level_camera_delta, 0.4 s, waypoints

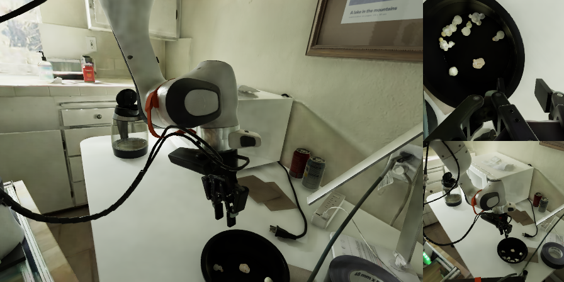R 63 348 406, 16 97 -20, -59 26 77, 40. Camera 444, 3 36 93, 100 -9 0

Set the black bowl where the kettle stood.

R481493504495507499499
